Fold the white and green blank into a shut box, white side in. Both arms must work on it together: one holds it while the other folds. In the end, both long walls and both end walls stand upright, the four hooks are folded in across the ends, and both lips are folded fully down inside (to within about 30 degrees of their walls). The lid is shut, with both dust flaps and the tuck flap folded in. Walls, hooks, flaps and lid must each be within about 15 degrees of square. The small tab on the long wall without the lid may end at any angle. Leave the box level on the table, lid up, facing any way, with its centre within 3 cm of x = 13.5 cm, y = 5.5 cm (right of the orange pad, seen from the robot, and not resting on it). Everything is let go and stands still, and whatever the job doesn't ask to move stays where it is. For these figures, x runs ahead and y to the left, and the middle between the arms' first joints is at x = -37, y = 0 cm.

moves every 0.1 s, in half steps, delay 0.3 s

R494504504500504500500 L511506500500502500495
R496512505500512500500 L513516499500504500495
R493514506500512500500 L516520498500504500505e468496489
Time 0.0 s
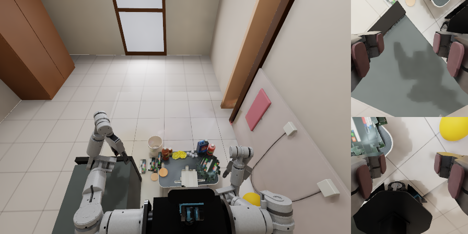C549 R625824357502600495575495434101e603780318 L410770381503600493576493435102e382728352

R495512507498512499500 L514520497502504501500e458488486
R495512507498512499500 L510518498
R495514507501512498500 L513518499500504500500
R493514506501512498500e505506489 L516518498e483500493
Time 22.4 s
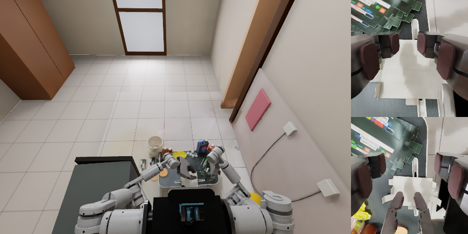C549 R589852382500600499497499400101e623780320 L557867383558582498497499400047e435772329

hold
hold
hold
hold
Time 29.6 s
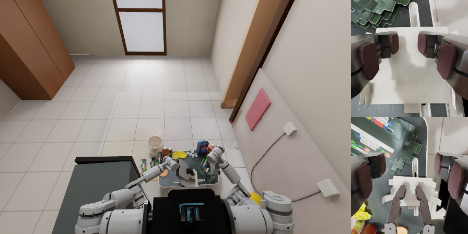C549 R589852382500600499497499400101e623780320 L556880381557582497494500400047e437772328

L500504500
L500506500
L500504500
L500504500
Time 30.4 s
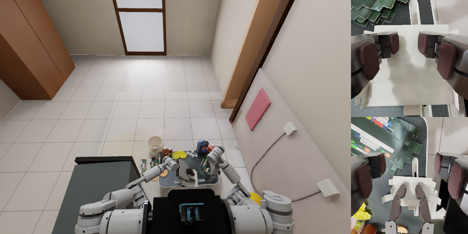C549 R589852382500600499497499400101e623780320 L556882381557582497494500400045e437772328

L500504500e501494509
L500504500
hold
hold
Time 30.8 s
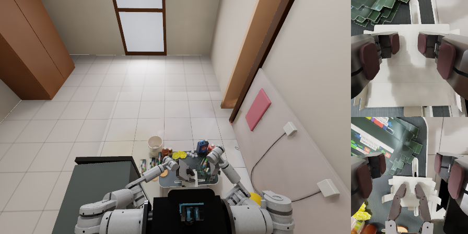C549 R589852382500600499497499400101e623780320 L557882381558581497494500400045e437772328

hold
hold
L500504500
L500506500
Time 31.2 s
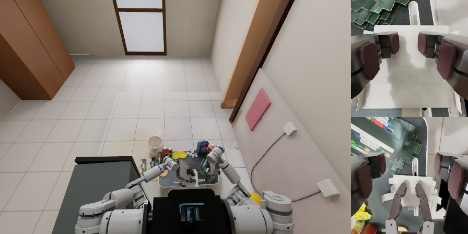C549 R589852382500600499497499400101e623780320 L557882381558581497494500400045e437771328

hold
hold
hold
hold
hold
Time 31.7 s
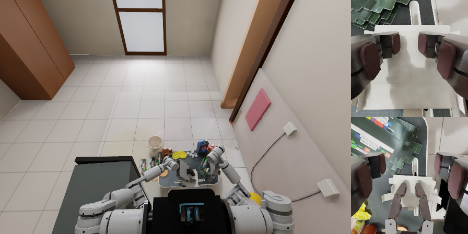C549 R589852382500600499497499400101e623780320 L557882382558581497494500400044e438771329

hold
L498502499
hold
hold
hold
hold
L500502500
L500504500
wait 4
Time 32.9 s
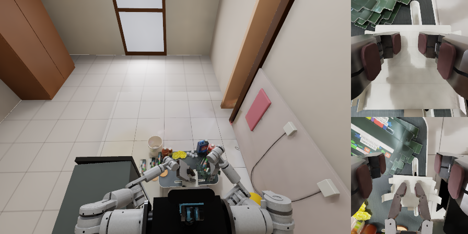C549 R589852382500600499497499400101e623780320 L557882382558581497494500400044e437771329

L486502498
L476502496
L471502496
L469504496
R490508498 L475504498
R482514497501500498500 L479504498
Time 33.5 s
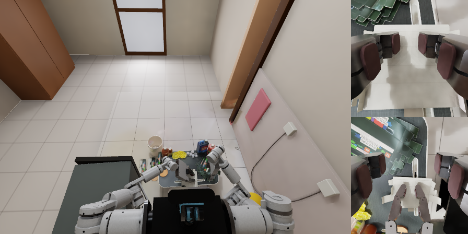C549 R589852382500600499497499400101e623780320 L554882382559581497494501400046e434773328

R479516498 L482504497
R480516496499502497500 L484504497
R482518497 L484502497
R477518497500500496500 L484502497
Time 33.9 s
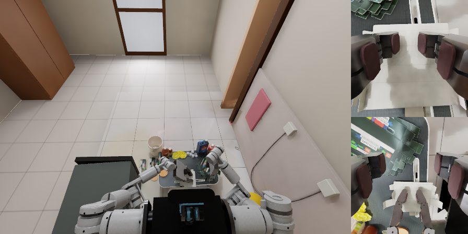C549 R587854383501600500497500400101e622780319 L550882381559581497494501400045e430774327

R478518495 L484504497
R480516496 L484504497
R482516497499502497500 L490504498
R479518498500502496500 L496502498
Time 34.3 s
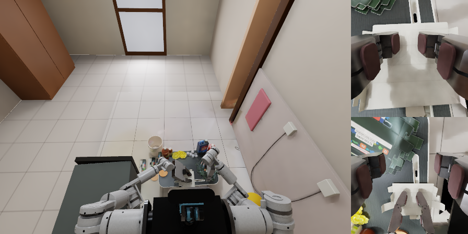C549 R582857382504600500496500400101e619780319 L547882381559581497494501400045e428775326

R477518497e495496507 L496502498
R480516496499500497500e501494509 L496504498e508504492
R486516496500500496500 Le509504493
R480516496500502496500
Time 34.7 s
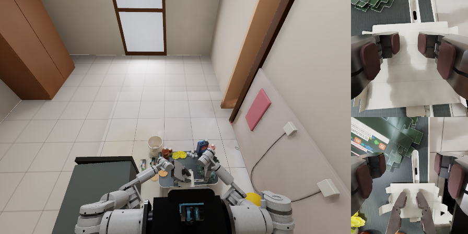C549 R577861381505600499495500400101e616780319 L546882381559581497494501400045e427776326

R478516495
R479516498501500498500
R483516499
R484514497499500497500e501492513
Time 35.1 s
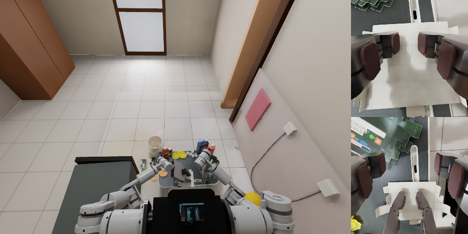C549 R574865380508600499494499400101e614779320 L546882381559581497494501400045e427776325

R486512496e501488518
R492510499500500496500
R490508498
R489508500
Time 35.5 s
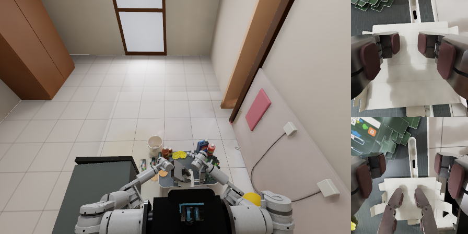C549 R569868379509600499494499400101e611778321 L546882381559581497494501400045e427776325

R492506499e507494509
R494506499e508492512
R497506503501500498500
R494506498
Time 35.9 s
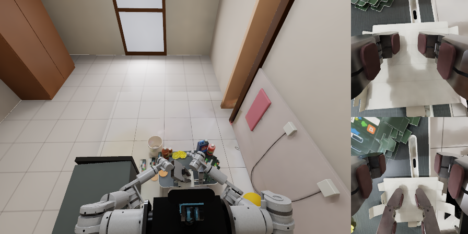C549 R568870379511599498493499400101e610777322 L546882381559581497494501400045e427776325

R493506497
R494506499501502498500e503492512
R496504500e506490516
R501502503
